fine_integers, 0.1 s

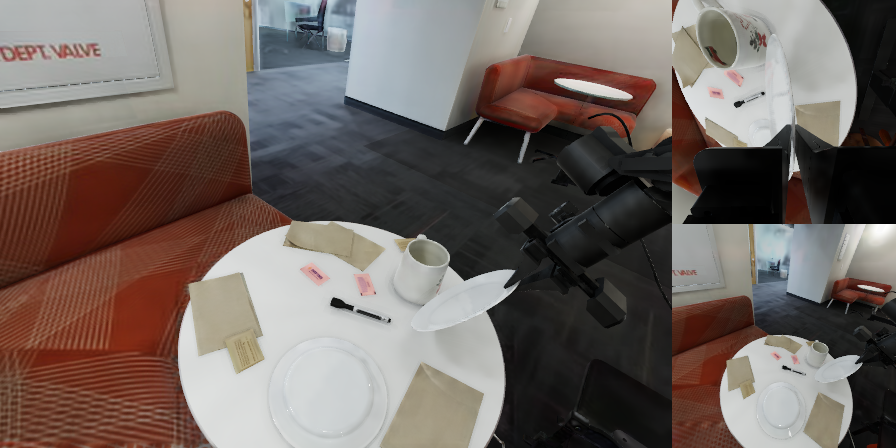R 292 -124 196, 37 14 -92, -93 5 -37, 1. Camera 295 318 522, 48 -64 -60, -74 -66 11
29194,-12383,19629,-19323,19689,-2321,93

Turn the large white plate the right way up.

29045,-11923,19128,-19301,19917,-2543,0
